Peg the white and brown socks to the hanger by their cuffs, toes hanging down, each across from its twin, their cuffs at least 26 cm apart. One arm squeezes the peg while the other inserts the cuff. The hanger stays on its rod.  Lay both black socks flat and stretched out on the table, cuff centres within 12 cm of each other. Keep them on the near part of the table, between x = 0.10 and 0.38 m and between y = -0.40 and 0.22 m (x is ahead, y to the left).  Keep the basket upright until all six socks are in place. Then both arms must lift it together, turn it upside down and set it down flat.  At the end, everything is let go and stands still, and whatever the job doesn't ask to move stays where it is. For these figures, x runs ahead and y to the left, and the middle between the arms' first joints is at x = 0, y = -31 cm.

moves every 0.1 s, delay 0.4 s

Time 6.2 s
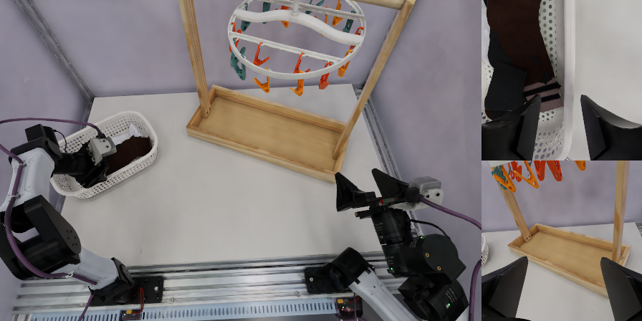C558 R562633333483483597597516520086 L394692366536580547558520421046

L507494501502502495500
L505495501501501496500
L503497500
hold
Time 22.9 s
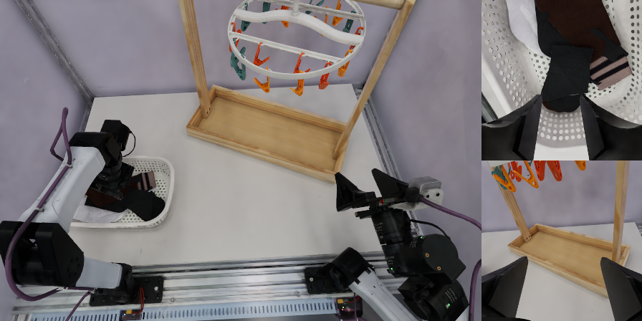C558 R562633333483483597597516520086 L409690349459591506522503598044

hold
hold
hold
L497511505500502499540
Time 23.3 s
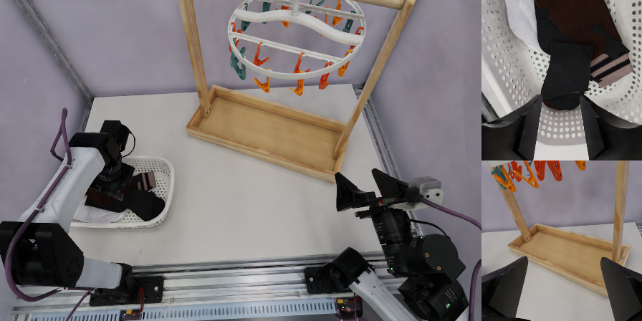C558 R562633333483483597597516520086 L409690349461592506522503597044

L495520508499503498540
L493526510499505497531
L497520510499505497500
L499519512499505497500
L500517512499505497500
L499518510499504497500
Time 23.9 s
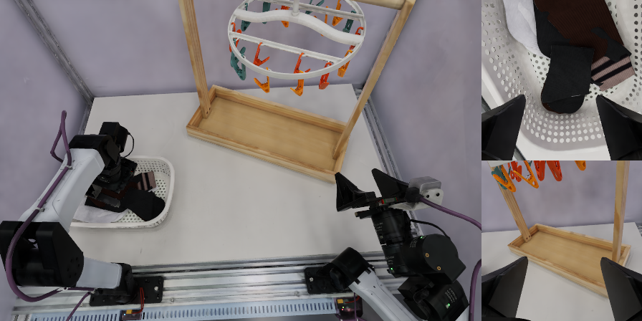C558 R562633333483483597597516520086 L408693349462592506522503597083

L499518508498504498500
L499515507499503498500
L500514507499503498500
L499514506499503498500
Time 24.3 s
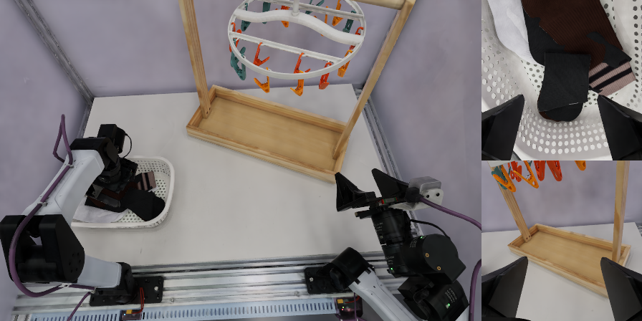C558 R562633333483483597597516520086 L407697352464593508526502597085

L499514506498503498500
L500512505498503498500
L501509504
L501507502
